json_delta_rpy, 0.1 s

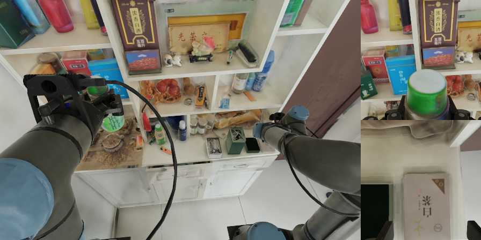R 488 -582 68, 17 -2 -98, -7 -100 0, 88. L 292 153 689, 94 1 -35, -1 -100 -5, 47. Camera -44 -18 972, 64 -4 -77, -8 -100 -2

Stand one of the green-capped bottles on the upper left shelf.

{"left": {"position": {"x": 39.1, "y": 13.0, "z": 18.8}, "rotation": {"roll": -0.3, "pitch": 0.5, "yaw": 1.8}, "grip": 0.08}}
